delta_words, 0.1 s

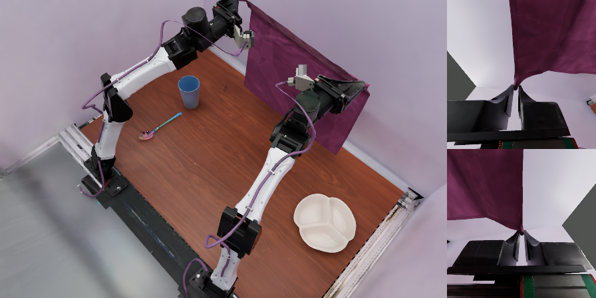R 348 680 596, 72 -16 67, -12 -99 -10, 9. L 42 681 932, 74 -15 66, 11 99 10, 9. Camera 1192, 0 86 51, 100 0 0

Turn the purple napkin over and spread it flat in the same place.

R right 0 close 9 L right 0 close 9
